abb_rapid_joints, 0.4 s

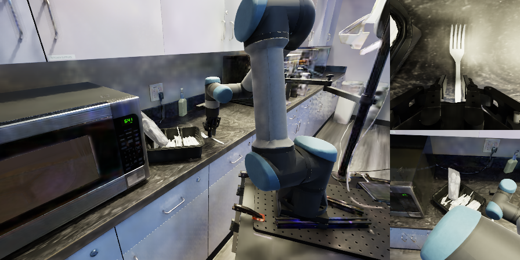R joints -236 -72 115 -133 -90 -30, 397 -356 44, -1 0 -100, -44 -90 0, 26. Camera 192 589 493, 28 -87 -41, -95 -30 -2
MoveAbsJ [-236.4,-71.7,115.1,-133.1,-90.1,-30.1], vmax, fine, tool0;
g_MoveTo 26.5;

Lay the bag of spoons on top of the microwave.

MoveAbsJ [-236.4,-74.0,113.9,-129.9,-90.1,-30.1], vmax, fine, tool0;
g_MoveTo 26.6;
